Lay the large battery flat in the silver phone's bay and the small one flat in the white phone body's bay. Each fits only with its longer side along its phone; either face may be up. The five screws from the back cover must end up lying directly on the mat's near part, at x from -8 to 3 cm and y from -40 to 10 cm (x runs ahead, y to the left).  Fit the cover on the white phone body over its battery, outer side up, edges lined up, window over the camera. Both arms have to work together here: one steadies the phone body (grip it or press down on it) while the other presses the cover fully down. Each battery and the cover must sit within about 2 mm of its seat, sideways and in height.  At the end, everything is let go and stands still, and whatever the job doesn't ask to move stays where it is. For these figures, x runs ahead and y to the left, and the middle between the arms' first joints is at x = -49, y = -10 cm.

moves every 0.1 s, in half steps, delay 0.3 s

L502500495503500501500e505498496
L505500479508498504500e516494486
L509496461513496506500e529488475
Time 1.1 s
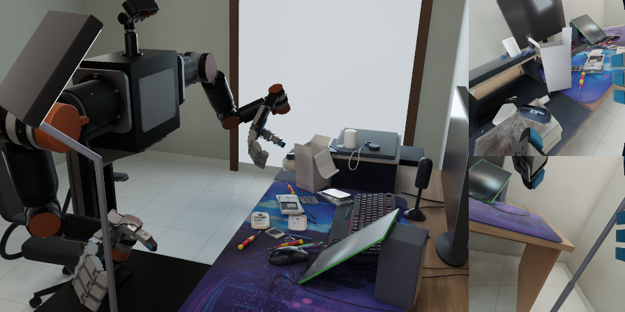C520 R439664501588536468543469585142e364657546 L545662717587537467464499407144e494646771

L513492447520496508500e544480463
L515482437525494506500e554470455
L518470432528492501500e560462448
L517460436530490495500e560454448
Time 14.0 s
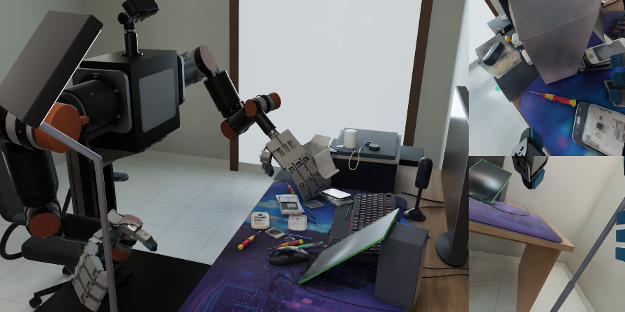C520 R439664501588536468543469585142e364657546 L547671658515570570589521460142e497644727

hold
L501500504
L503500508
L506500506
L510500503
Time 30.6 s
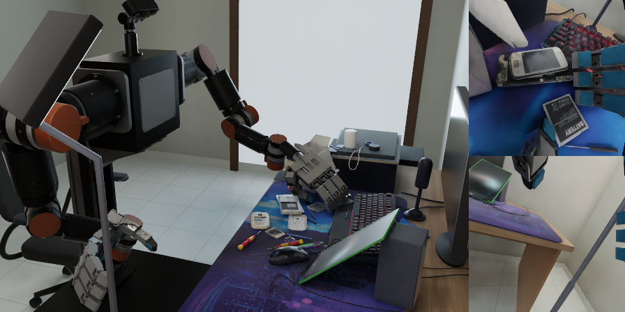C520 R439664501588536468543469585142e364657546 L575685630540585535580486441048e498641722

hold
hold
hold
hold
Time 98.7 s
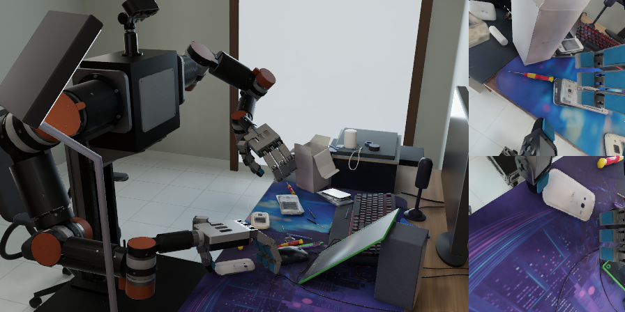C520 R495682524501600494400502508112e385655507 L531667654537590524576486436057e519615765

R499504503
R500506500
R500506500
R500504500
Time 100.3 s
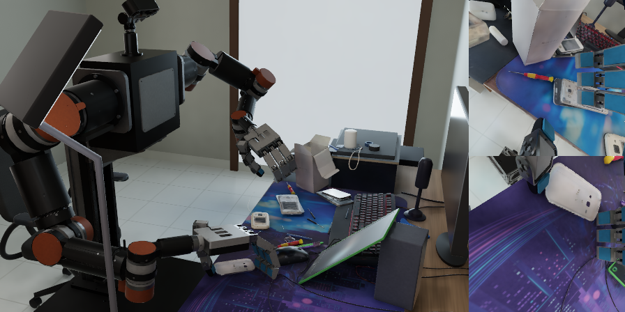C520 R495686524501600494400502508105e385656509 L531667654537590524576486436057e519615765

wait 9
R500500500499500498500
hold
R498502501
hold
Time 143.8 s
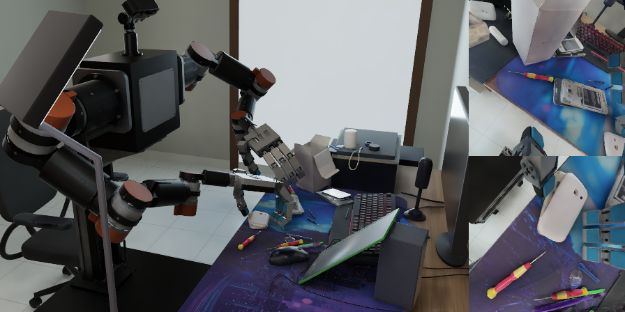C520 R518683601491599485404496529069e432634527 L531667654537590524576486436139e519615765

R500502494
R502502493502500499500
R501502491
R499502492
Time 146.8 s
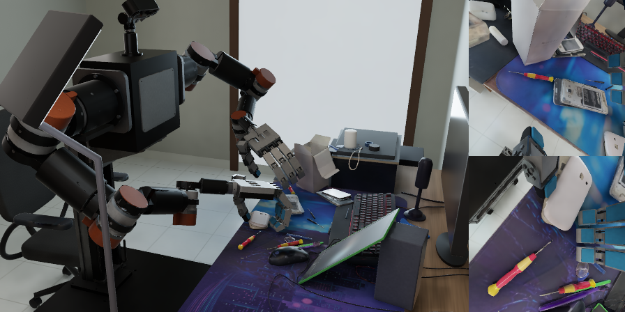C520 R519685596494599489405498531047e430635522 L531667654537590524576486436139e519615765

hold
R500498500
R500496500
R500496500504498488500
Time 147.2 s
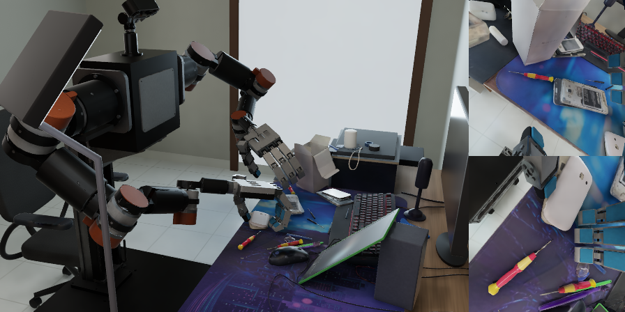C520 R519685596493599488405497531049e430635522 L531667654537590524576486436139e519615765

R500496500506496476500
R496502495504486477500
R496504495503476480500
R499504492501472485500
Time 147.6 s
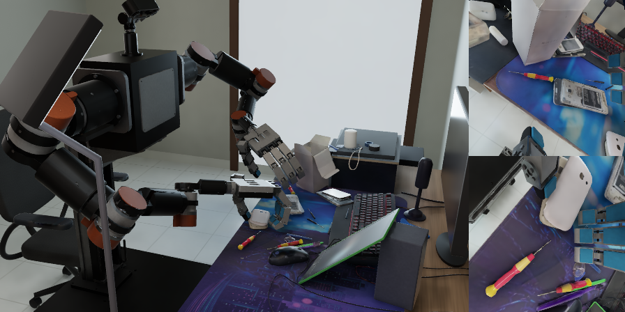C520 R519683597503600492405505529049e429635520 L531667654537590524576486436139e519615765

R499504492500468494500
R504500492499482496500
R507500491
hold
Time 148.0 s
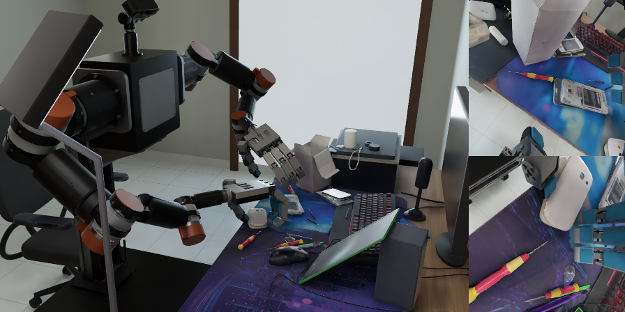C520 R517684597514599499401514508049e429633513 L531667654537590524576486436139e519615765

hold
hold
R497500499498502501500
R496500499496504499500
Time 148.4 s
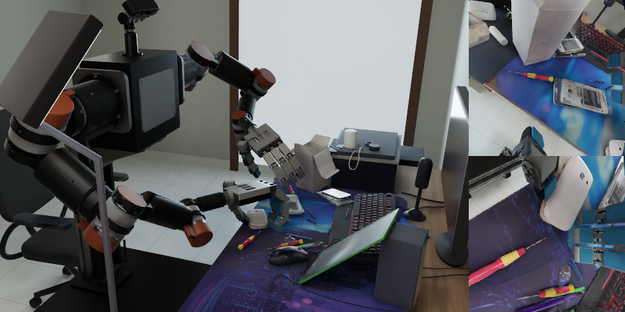C520 R518684596515599497401516507049e431630511 L531667654537590524576486436139e519615765

R496500501497504499500
R497502503
R498504501
R499502498500502500524
R499500498500502500524e492508501
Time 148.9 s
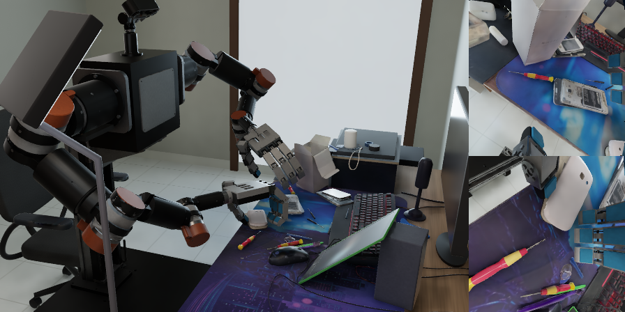C520 R517684596516599494402516509049e430632512 L531667654537590524576486436139e519615765

R500500500498500501509
hold
hold
hold
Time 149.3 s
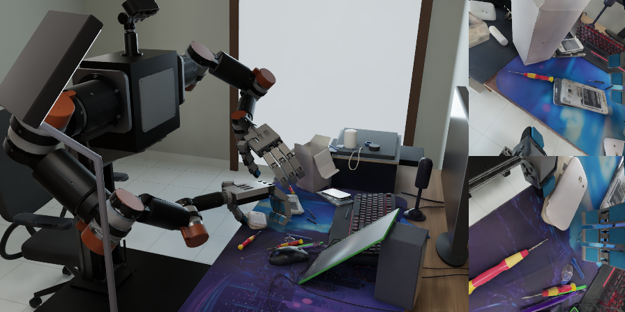C520 R517685596516599494402516509067e429633512 L531667654537590524576486436139e519615765

R500498500
R500496500
hold
hold
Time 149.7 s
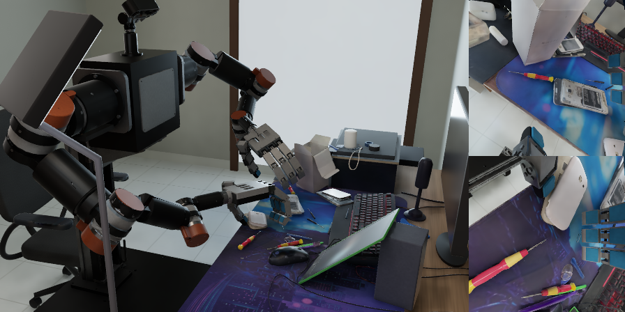C520 R517684596516599494402516509067e429633512 L531667654537590524576486436139e519615765

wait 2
R493496509501500496500
R486494516502502489500
R483496519502502489500
R488498513
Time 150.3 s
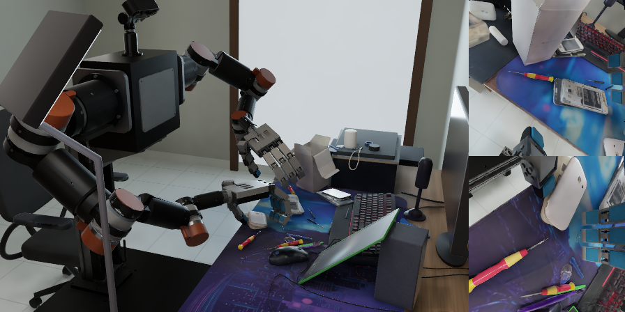C520 R517683597517598494402518510067e429633513 L531667654537590524576486436139e519615765

R492500513500500494500
R495502517500502489500
R494504519501502491500
R493502517500500494500
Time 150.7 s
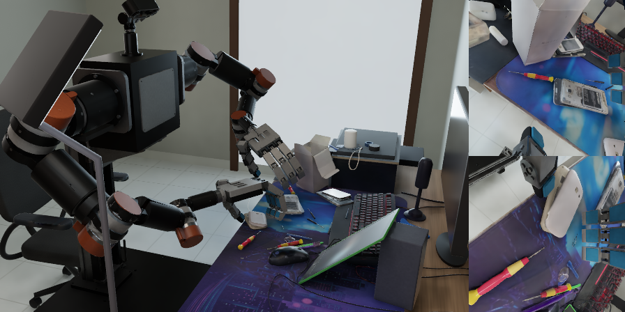C520 R515683600524597494404525511067e427636515 L531667654537590524576486436139e519615765

R501504508
R508506504
R510502503500506500500
R510500503500510500500
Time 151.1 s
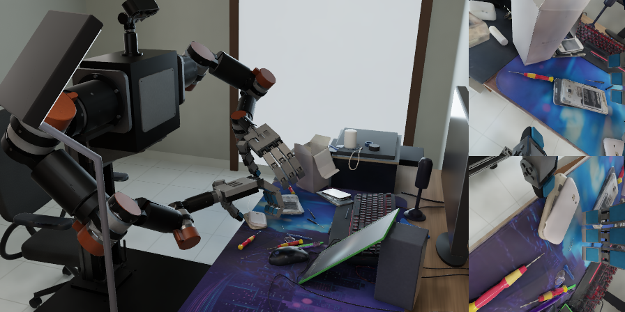C520 R514684603529596495405529511067e426638519 L531667654537590524576486436139e519615765

R506500504500508500500
R506500504500508500500
R508500504500508500500
R507500502500508500500
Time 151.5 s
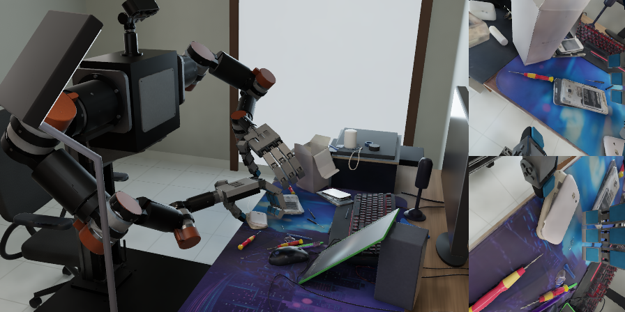C520 R516684603529595492406530516067e426639522 L531667654537590524576486436139e519615765

R505500502502508499500
R505500502502506499500
R505500502500506500500
R505498502500506500500
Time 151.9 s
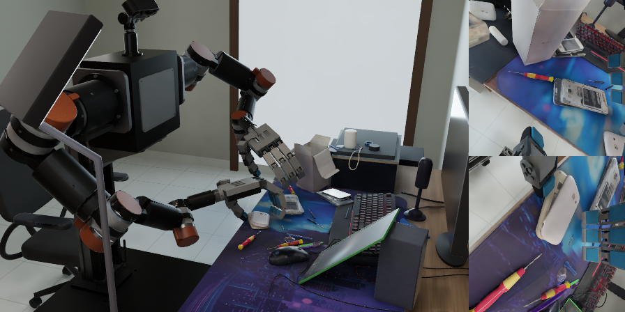C520 R518684603529595491407530523067e425640526 L531667654537590524576486436139e519615765

hold
R503500501500504500500
R504500501500506500500
R503500503501506502500
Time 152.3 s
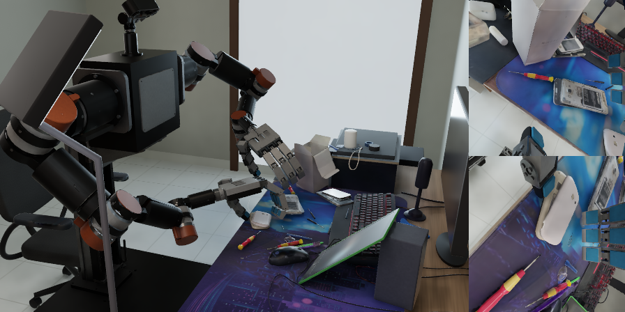C520 R519684603528595490408530526067e424641529 L531667654537590524576486436139e519615765

hold
R503500501500502500500
R504500501500504500500
R498498501
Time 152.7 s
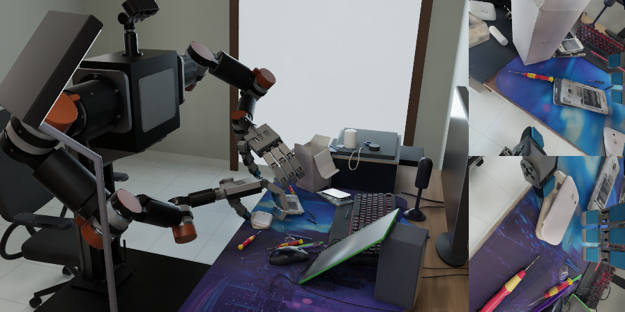C520 R519684604527596489409529529067e424642531 L531667654537590524576486436139e519615765

R492496501
R496498499
hold
hold
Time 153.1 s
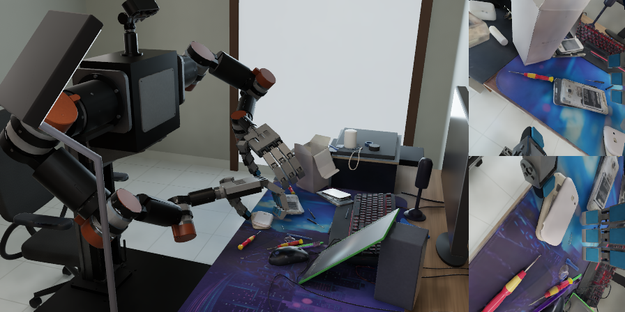C520 R519683604527596488410529531067e424642532 L531667654537590524576486436139e519615765

hold
R501492491498502511500
R500486483495504521500
R503488486499504520500
R505496490500504517500
R505498492501504515500
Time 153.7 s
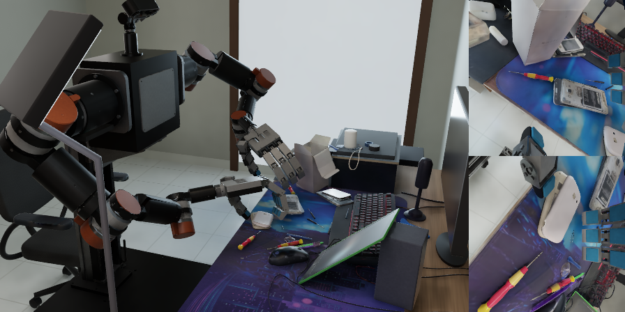C520 R519682601519597485408523532068e424642530 L531667654537590524576486436139e519615765

R505498496502502510500
R504500494499502509500
R502502493497502510500
R501500496499502509500
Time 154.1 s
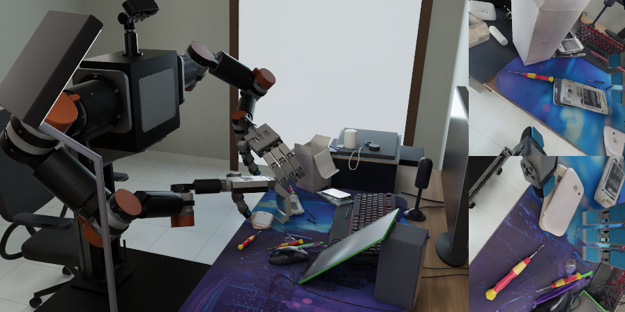C520 R520682599508599485407512534068e424641530 L531667654537590524576486436139e519615765

R502500495501502508500e516486496
R502500495501500508500e517484494
R502500495498500505500
R501500497498502505500
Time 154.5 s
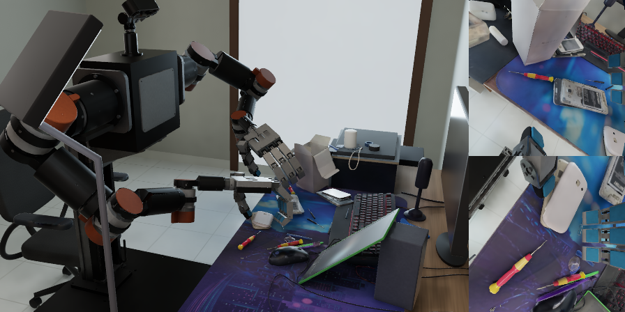C520 R520682598500599484407506536068e425640530 L531667654537590524576486436139e519615765

R501502497499502504500
R502502499501500504500
R501502497499500504500e513488495
R503500497499502504500e516486496
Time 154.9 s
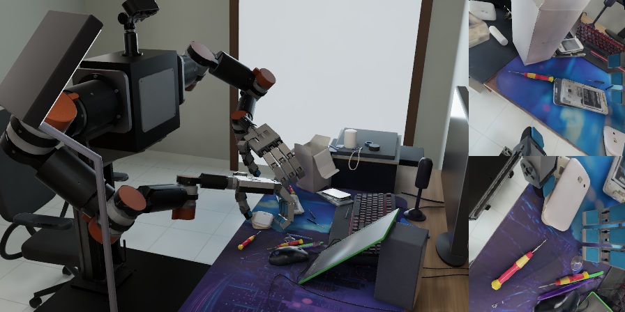C520 R521683597496598483407502537068e428638530 L531667654537590524576486436139e519615765

R502500495498500505500
R501502497
hold
R500504500
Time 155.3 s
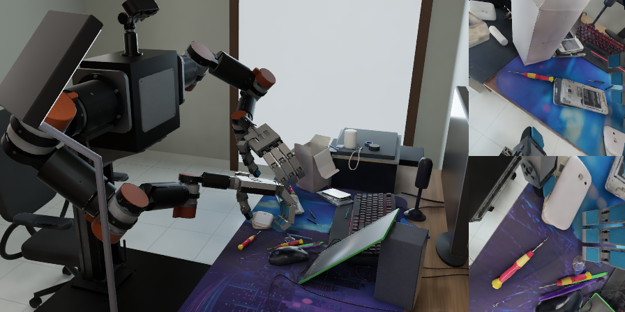C520 R521683596492598482407499537068e429637529 L531667654537590524576486436139e519615765

hold
R500502500500500500491
R503504501500500500491e510490498
R501504502e512488498
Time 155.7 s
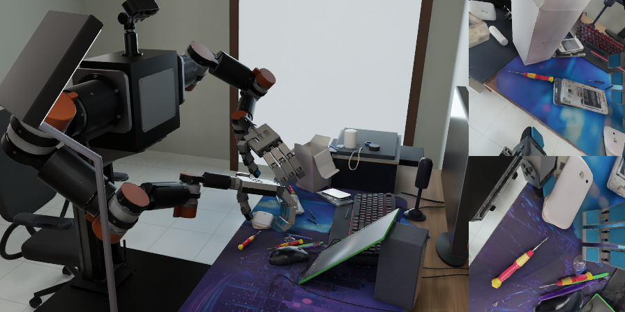C520 R521684596492598482407499537068e430636529 L531667654537590524576486436139e519615765

hold
hold
hold
hold
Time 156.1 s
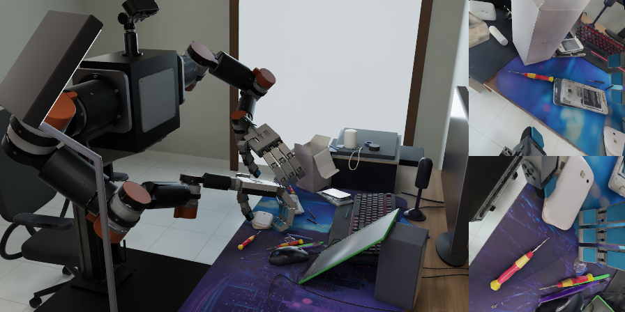C520 R521684596492598482407499537057e431635529 L531667654537590524576486436139e519615765

R502500499500500500489
R502500499500500500489
R500500500501500502500
hold
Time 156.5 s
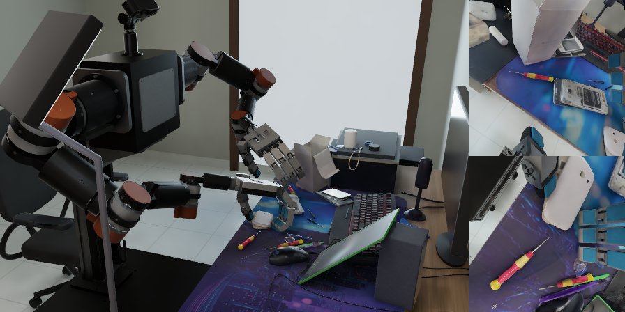C520 R521684596492598482407499537052e431635529 L531667654537590524576486436139e519615765

hold
hold
R502498499
R502496499
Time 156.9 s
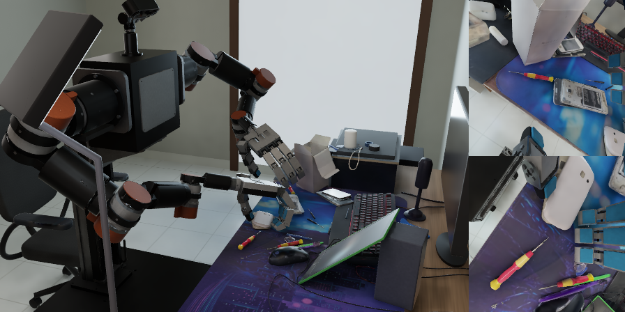C520 R521684596491598483407498537049e431635529 L531667654537590524576486436139e519615765

R500494500
R500492500
R500490500502500493500e502496489
R499488498505500485500e496504484
R499490496504494482500
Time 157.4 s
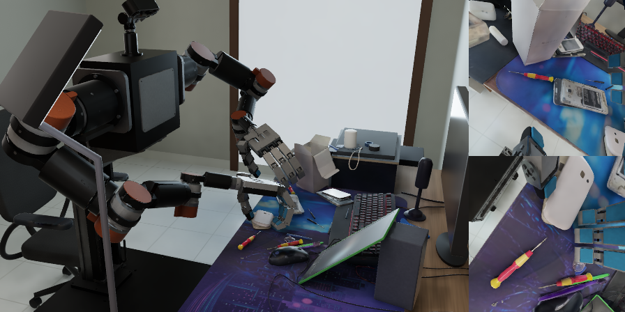C520 R521683596491598483407498537049e431635528 L531667654537590524576486436139e519615765

R497494497503488480500
R496500495505482483500
R495504493504478488500
R499504492500478494500
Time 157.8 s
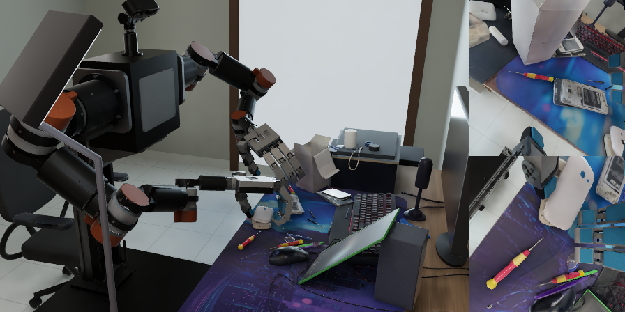C520 R521680596506599487406510532049e430635523 L531667654537590524576486436139e519615765

R500504494497478499500
R500500494497486499500
R504498492
hold
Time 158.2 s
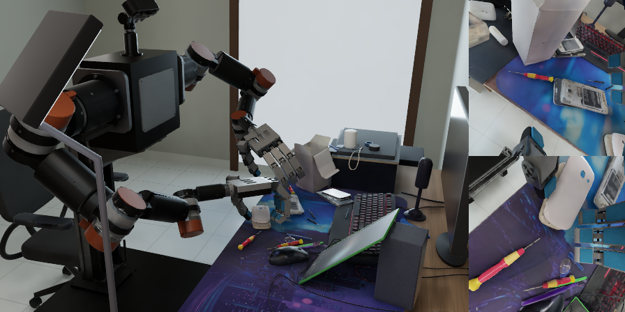C520 R520681597512599491402514515049e430633516 L531667654537590524576486436139e519615765

hold
hold
hold
R500502500
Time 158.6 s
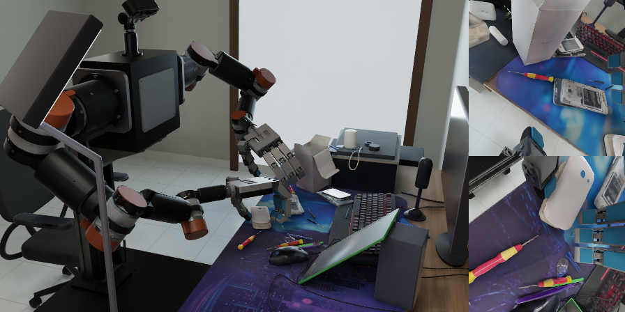C520 R520681596513599490402514514049e431631514 L531667654537590524576486436139e519615765

R500506500
R500506500497498499500
R499504498
R500502500
R500504500
R500504500e490512502
R500506500e488514502
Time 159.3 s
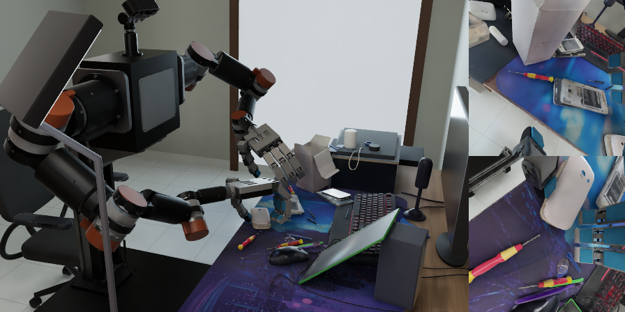C520 R520682595514598489402515513049e431631514 L531667654537590524576486436140e519615765

R498506501
R498504501
R500504500
R500506500
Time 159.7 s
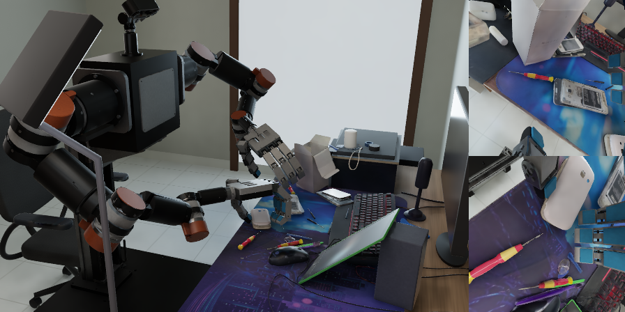C520 R520683595514598489402515513049e430633514 L531667654537590524576486436140e519615765

R500506500
hold
hold
hold
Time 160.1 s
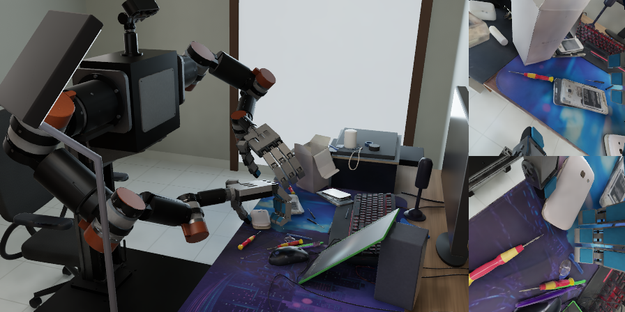C520 R520684595514598489402515513049e430633515 L531667654537590524576486436140e519615765

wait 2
R501502502
R501502502500498500513
R500502500500498500513
R501500497500500500505
hold
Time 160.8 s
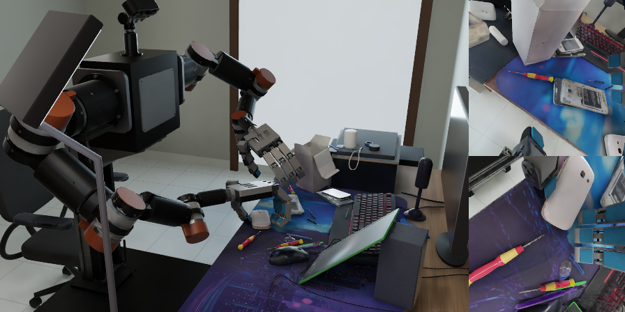C520 R520684596514599490402515512053e430633515 L531667654537590524576486436140e519615765

hold
hold
R500500500500500500512
R500500500500500500512
R500500500500500500505
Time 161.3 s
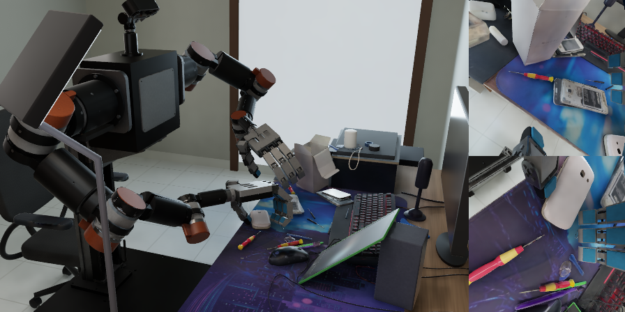C520 R520684596514599490402515512056e430633515 L531667654537590524576486436140e519615765

hold
hold
hold
hold
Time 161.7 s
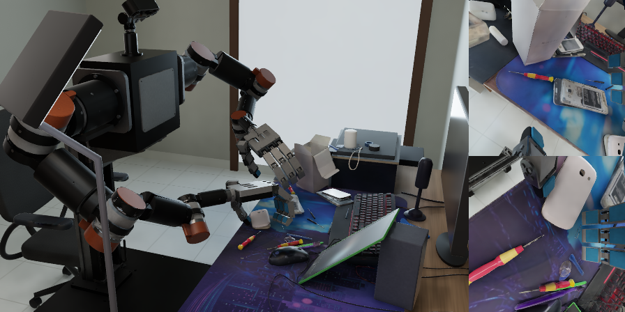C520 R520685596514598490402515512067e430633515 L531667654537590524576486436140e519615765

R500498500
hold
hold
hold
hold
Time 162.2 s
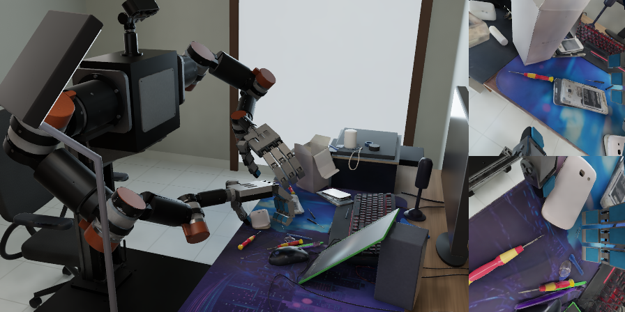C520 R520684596514598489402515512067e430633514 L531667654537590524576486436140e519615764

R499500496503498501500 L491502493500498500500
R499500492503496503500 L483504483499496498500
R500500489503496503500 L478506480
R500500489503496503500 L478508480497498499500
R501502491501496502500 L484506486
R502500493503496501500 L484506485499498498500e505500473
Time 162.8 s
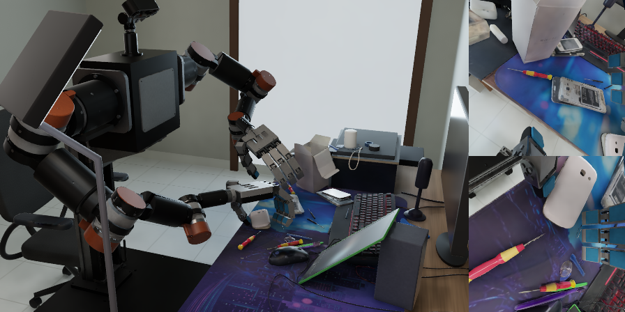C520 R520684594512599493401513510067e431631512 L529668652537589524577485438140e518617761

R502500493503496503500e495502491 L482506481e505502466
R501500491501496502500e493504492 L480506480499498498500
R501500491503498501500 L479508482497496499500
R501502491503496501500 L479508482
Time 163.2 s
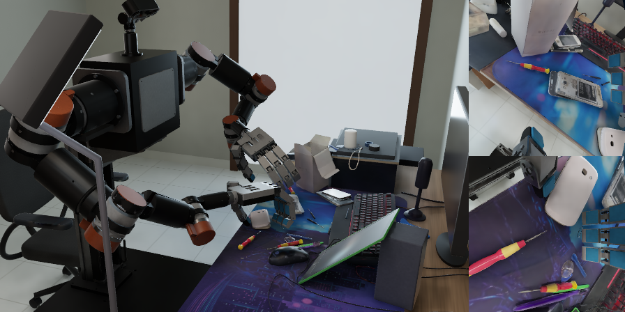C520 R520684593510599495401511507067e431629510 L525669648539589524578483439140e518620755

R502502493503496503500 L481508482499498498500
R502500495 L481508482499496496500
L479510482e493514469
R500502500 L481512482497498499500e494510470
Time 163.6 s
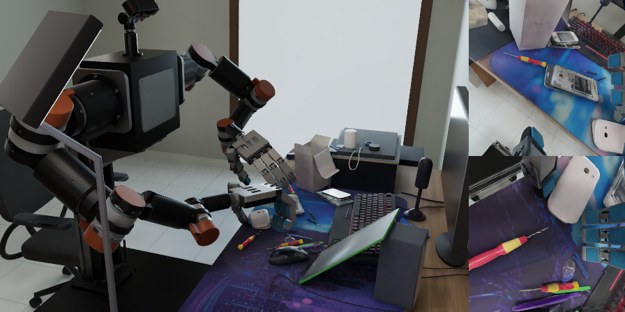C520 R520685591508600498400508505067e431629509 L521671644539589524579481442140e516624750

Re491514503 L482510481
Re489516504 L481510482499498498500
R500502500 L481510482499496498500
L481510483
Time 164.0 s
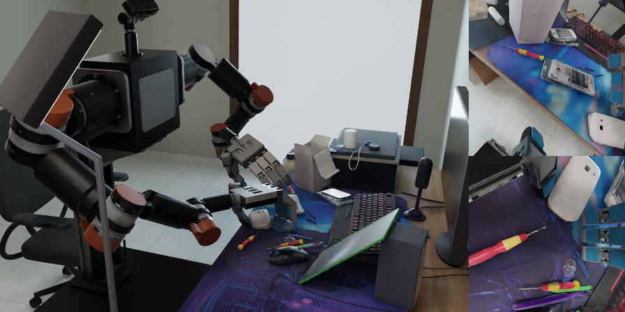C520 R520685591508600497400509504067e432628508 L517673640540589524580479443140e514628744

L481510483497498499500
L484510485497496497500
R500504500 L484512486
L484510486
